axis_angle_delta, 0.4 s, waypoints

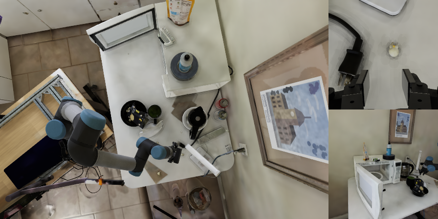R 666 -312 75, 37 -20 -91, -46 -89 1, 35. Camera 629 -106 1525, 1 6 -100, 97 -22 0

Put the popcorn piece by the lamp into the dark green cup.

position: 1.0 -1.0 -0.9; rotation: 0.28 0.18 -0.94 0.1
